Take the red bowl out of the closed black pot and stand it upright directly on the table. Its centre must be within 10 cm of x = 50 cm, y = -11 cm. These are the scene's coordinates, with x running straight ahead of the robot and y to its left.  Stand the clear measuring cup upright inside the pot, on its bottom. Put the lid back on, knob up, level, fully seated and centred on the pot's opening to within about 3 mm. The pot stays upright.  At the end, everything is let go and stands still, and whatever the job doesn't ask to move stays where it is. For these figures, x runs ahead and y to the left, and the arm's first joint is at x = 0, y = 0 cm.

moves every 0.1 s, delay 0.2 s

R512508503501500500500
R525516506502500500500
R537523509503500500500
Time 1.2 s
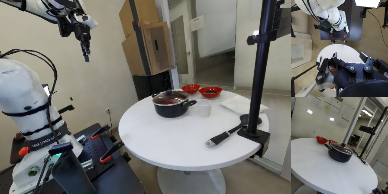C520 R426488401499594467440525576088e371418319

R545527508503500500500
R548528507503499500500
R548528507503499500500
R547527507503498500500
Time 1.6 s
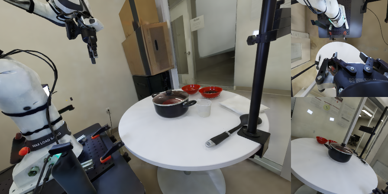C520 R434494404498596471441523577088e374417322

R546527508503498499500
R546527508504498499500
R546527508504498499495
R546527507503498499495
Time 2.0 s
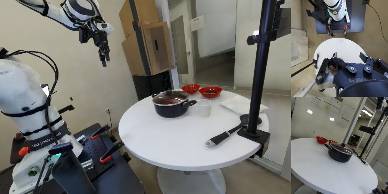C520 R447502407498597474441520578088e380415327

R546526507503498499500
R546526507503498499500
R547526508503498500500
R547525509503498500500
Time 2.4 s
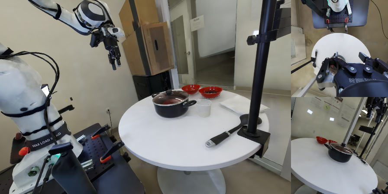C520 R459510409498598479441516579083e387413333

R548524511503498500500
R549524512503498499500
R549524512503498499500
R549524512503498499500
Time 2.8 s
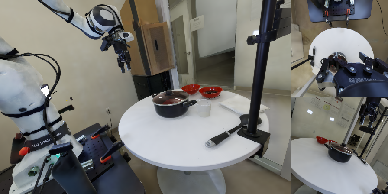C520 R470518412498598482441513580083e396413338

R549524511503498500500
R550524511503498500500
R550525511503498499495
R550525512504498499495
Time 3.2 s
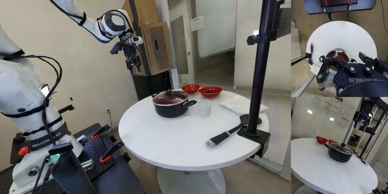C520 R484526416498599487441510580083e407414345

R550525512504498499500
R550525511503498499500
R551525511503498499500
R550526511503498499500
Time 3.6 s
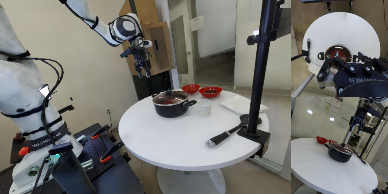C520 R496534419499600491441506581078e418417350

R551526512503498499500
R551526512503498499500
R549524511503498499500
R539518509502498499500
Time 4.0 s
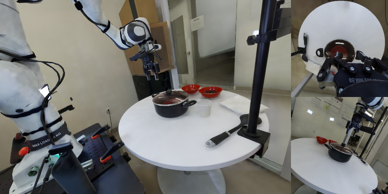C520 R509542422498600495441503581078e428422355

R534516507
R529512507502498499500
R527510506502498499500
R525509504502498499500
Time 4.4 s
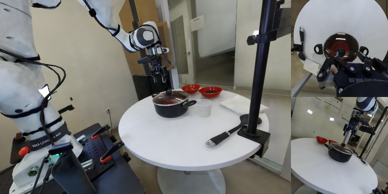C520 R517547424498600497441501581078e436427358

R522508503
R519507503
R517505503
R516505503
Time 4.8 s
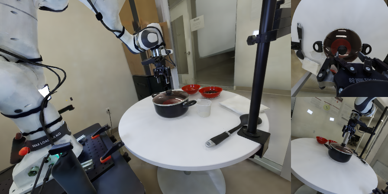C520 R522550425498600498441500581078e440430359

R516504502501498499500
R515504501
R513503500
R511501500
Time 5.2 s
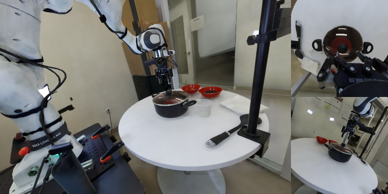C520 R525552426498600499441500581078e443432360

R508500500
R507499499
R506499499
R506499499
